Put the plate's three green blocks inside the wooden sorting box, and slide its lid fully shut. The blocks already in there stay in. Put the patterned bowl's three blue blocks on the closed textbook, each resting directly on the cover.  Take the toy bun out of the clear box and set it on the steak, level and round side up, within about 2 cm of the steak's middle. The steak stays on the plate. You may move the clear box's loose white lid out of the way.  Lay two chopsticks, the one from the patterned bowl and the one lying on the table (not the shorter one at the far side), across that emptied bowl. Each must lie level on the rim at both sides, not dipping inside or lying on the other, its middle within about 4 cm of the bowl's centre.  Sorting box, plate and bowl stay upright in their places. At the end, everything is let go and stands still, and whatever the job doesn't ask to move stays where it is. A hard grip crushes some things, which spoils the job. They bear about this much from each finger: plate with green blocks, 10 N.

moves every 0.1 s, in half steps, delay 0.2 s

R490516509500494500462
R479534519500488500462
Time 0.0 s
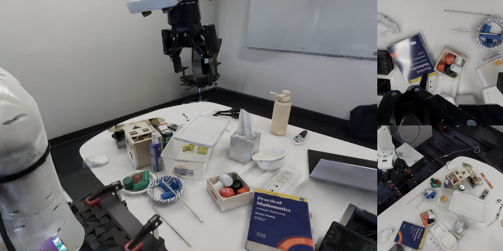C526 R499533385512599500429509570088e397454311

R454570538500474502466
R435598555502462502475
R417620566502452502485
R407630569502448502495
R401634569504446502500
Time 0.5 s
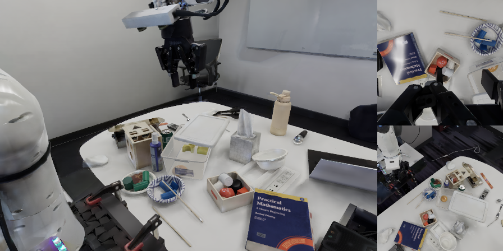C526 R491545391511599500419508558049e399453311

R401634569504446502500
R401634567504446504500
R401632567504446504500
R403634569502446504500
R404634571502448504500
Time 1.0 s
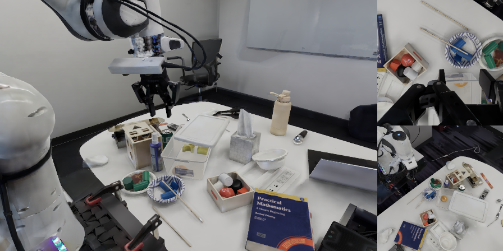C526 R472571404509600504405507529049e407451315

R404638571502448504500
R404640571500446504500
R406642571500446504500
R406644573500446504500
R408646575498448504500
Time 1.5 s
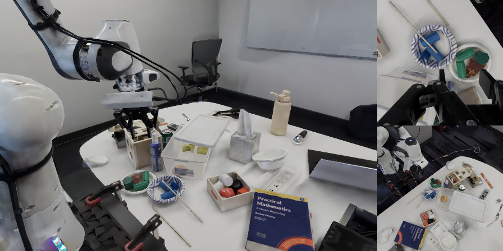C526 R453594415505600508400506496049e419449336

R408648579498448504500
R420648576498452504500
R430650572500456504500
R455632552500470504500
R476614535502480502500
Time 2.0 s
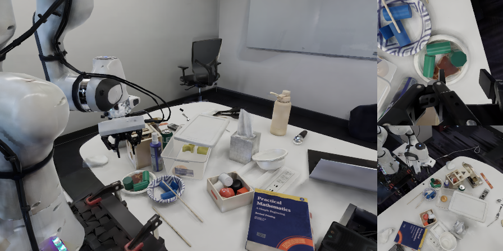C526 R436619426501600508406503466049e427457367

R491574522502488500500
R499540518502492500500
R505514516502494498500
R507500516504494498500
R507494514504494498500
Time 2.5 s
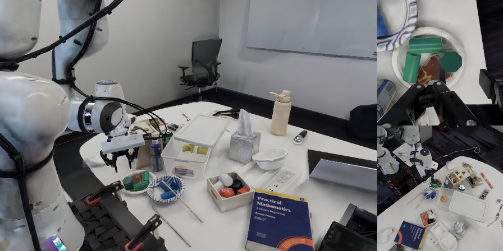C526 R432634429498600507408501461049e430468385

R507494510504494498500
R506496506
R504498504
hold
hold
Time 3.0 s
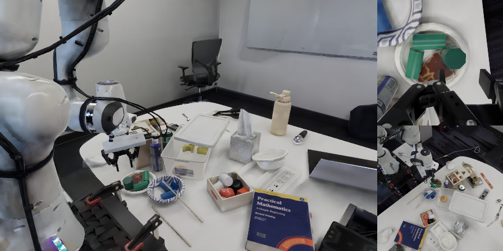C526 R433633430499600508409503459049e430469386

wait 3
R500528502500496502500
R500556506502490504500
R501586510502490504500
R503608510502494504500
R502610508
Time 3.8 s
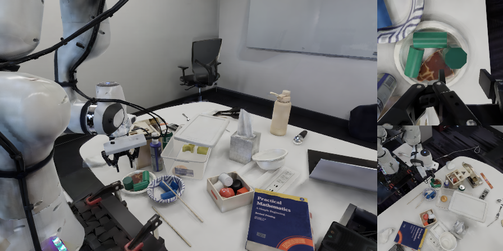C526 R432637431499600510411503455049e431473390

R500606506
R498576506
R500548508
R501524510
R500508508
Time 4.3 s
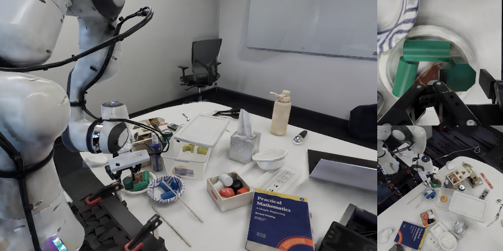C526 R432652431497599510411502454049e434485400

R500502506
hold
R500502500500500500460
R498502500500500500460
R498502500500500500460
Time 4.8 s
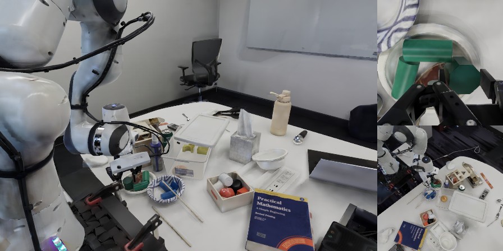C526 R433653432498599510411503454045e434487401

R498502500500500500461
R498502500500500500461
R498502500500500500461
R498502500
R498502500
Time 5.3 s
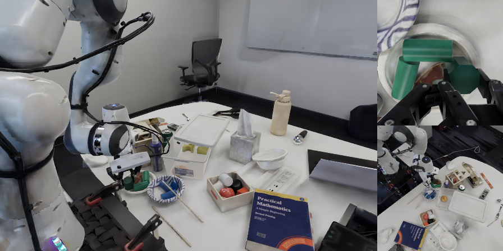C526 R432653432498599510411503454039e434485399

R498502500
R498502500
R498502500
R500502500
R498502500
hold
R500480494
R499456490
R501416488
R501376488
R504332498496500500490
R506302504492500500490
R511284517492502500490
R517280523492502498490
R524292537492502496490
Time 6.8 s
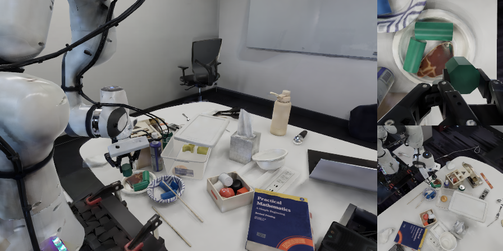C526 R432632438497599510412502453039e432471386

R529310549490502495490
R533360590490502495490
R533406628488500497490
R534478656488502499490
R537538674488502501490
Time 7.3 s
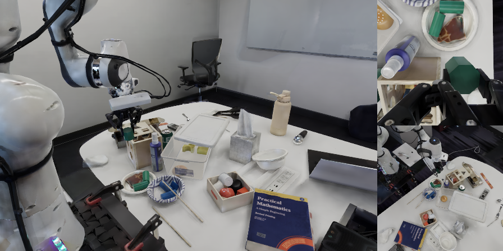C526 R436600453500600507412503452039e429458369

R535592664486504501490
R534624650486506501490
R527612601488506499490
R521584557490506497490
R515540525494506496490
